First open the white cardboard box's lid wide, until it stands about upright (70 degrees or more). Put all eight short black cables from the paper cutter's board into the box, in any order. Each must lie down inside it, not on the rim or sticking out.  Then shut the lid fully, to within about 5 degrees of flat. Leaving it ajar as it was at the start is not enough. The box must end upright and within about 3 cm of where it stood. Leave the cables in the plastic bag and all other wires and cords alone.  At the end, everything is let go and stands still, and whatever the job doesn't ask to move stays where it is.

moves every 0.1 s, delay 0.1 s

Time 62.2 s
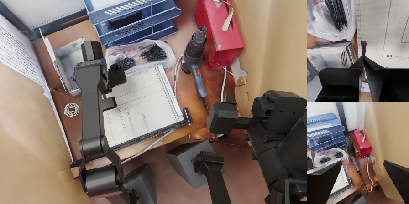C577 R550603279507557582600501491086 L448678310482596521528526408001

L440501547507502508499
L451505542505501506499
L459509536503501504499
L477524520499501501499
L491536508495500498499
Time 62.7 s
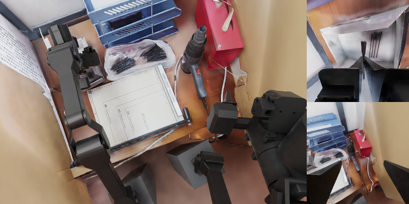C577 R550603279507557582600501491086 L423682330473592529524536410001

L501540501493500497499
L502536500494500497499
L501519500497500499521
L500506500499500499521
L500499500500500500517
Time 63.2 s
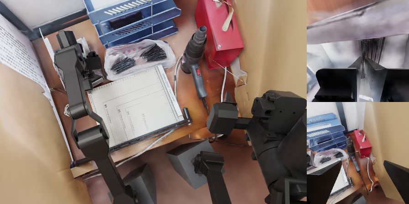C577 R550603279507557582600501491086 L423697331476595521524527407015

hold
hold
hold
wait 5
L500484500503500501493
L500468500505500502493
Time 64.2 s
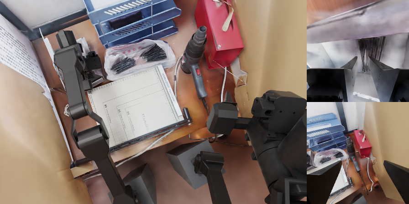C577 R550603279507557582600501491086 L423696331476595522524527407019

L501452501508501503491
L501444501510501503500
L505439498511502502500
L508436497513502501500
L506436497515502501492
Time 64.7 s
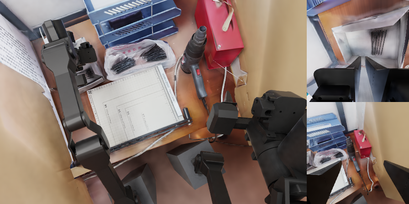C577 R550603279507557582600501491086 L424671331473589537522543412007

L502437497516501501493
L482448498516498503500
L465458499517496505500
L455479494511496505500
L455495490505498502500
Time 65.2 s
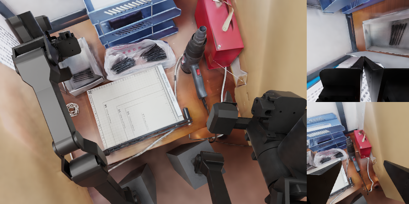C577 R550603279507557582600501491086 L415645331469575559522566428000

L466513491500502501500
L477524494497504500500
L496530502495505500500
L510528508496504499500
L526521514497502498500
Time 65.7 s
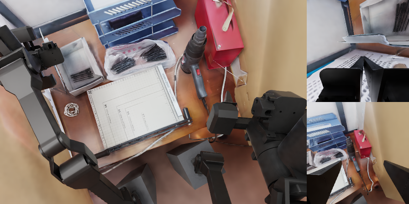C577 R550603279507557582600501491086 L404654329471576559518565426000

L536515517497501498500
L541517515495500495500
L541523511493499493500
L536530507491498492500
L533534506491498493500
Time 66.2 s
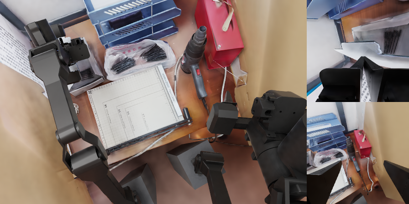C577 R550603279507557582600501491086 L423664335478582552522556420000

L527538503491498493500
L523542501491499493500
L515536498492499494500
L510528498494499496500
L506519498497499498500
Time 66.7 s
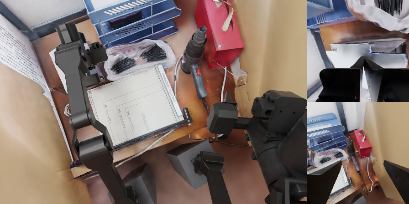C577 R550603279507557582600501491086 L434682335485591538530541414000

L504515498498499498500
L502509499
L500502501
hold
hold
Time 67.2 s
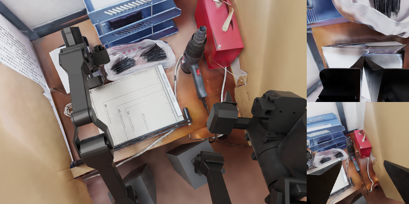C577 R550603279507557582600501491086 L436687334486592536531538413000

hold
hold
L500486497500500500514
L501471494501499499508
L504464480507489494521
L505464469513480490510
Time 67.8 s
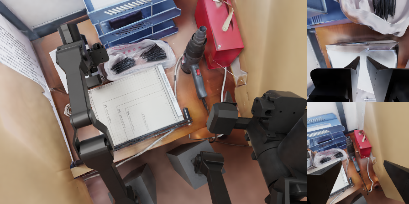C577 R550603279507557582600501491086 L436680332487592537534539414012

L505476461517472486529
L506486460518470484515
L507491458519468483527
L506491459519468484515
L506491459519469485525
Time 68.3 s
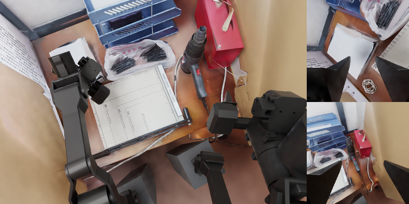C577 R550603279507557582600501491086 L438670313484582555578544457056

L505491459519470485515
L504493466516475487518
L503495474512480490507
L501497486506490495505
L501499495502497498500
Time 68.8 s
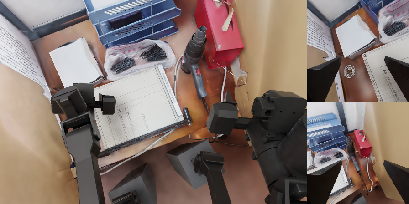C577 R550603279507557582600501491086 L440666297473570566595531506087

hold
hold
hold
hold
hold
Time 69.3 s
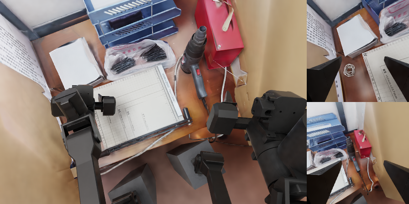C577 R550603279507557582600501491086 L440666296473570566595530507086

hold
hold
hold
hold
hold
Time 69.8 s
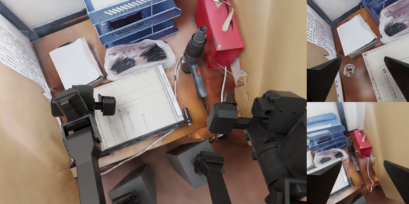C577 R550603279507557582600501491086 L440666296473570566595530507086

hold
hold
hold
hold
hold
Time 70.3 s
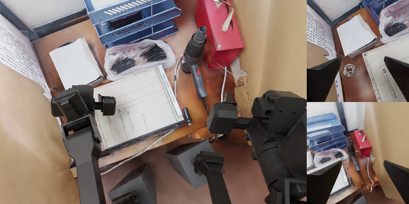C577 R550603279507557582600501491086 L440666296473570566595530507086

done
